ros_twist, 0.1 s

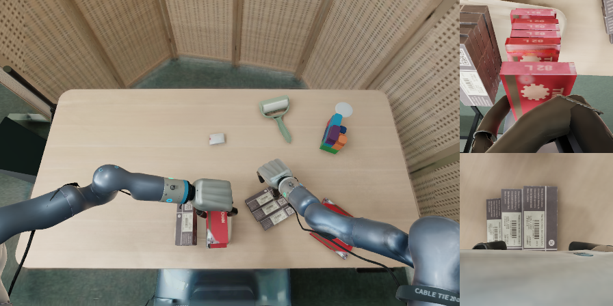R 411 -153 63, -42 16 -89, 83 47 -30, 70, tips -21 85 126, -37 142 137, -41 83 88, -49 72 69, -62 80 53. L 313 15 176, -50 -2 -87, 7 -100 -2, 55, tips 16 86 124, 31 132 140, 31 77 82, 45 70 68, 61 81 61. Camera 223 -27 897, 36 1 -93, 2 -100 0

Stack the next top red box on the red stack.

right_twist: {linear: {x: 0.000, y: 0.000, z: 0.000}, angular: {x: 0.00, y: 0.00, z: 0.00}}
right_gripper: {position: 0.078}
right_thumb: {thumb_x: 0.000, thumb_y: 0.000, thumb_z: 0.000}
right_index: {index_x: 0.000, index_y: 0.000, index_z: 0.000}
right_middle: {middle_x: 0.000, middle_y: 0.000, middle_z: 0.000}
right_ring: {ring_x: 0.000, ring_y: 0.000, ring_z: 0.000}
right_little: {little_x: 0.000, little_y: 0.000, little_z: 0.000}
left_twist: {linear: {x: -0.033, y: 0.016, z: -0.085}, angular: {x: -0.01, y: 0.01, z: -0.04}}
left_gripper: {position: 0.028}
left_thumb: {thumb_x: 0.000, thumb_y: 0.000, thumb_z: 0.000}
left_index: {index_x: 0.000, index_y: 0.000, index_z: 0.000}
left_middle: {middle_x: 0.000, middle_y: 0.000, middle_z: 0.000}
left_ring: {ring_x: 0.000, ring_y: 0.000, ring_z: 0.000}
left_little: {little_x: 0.000, little_y: 0.000, little_z: 0.000}
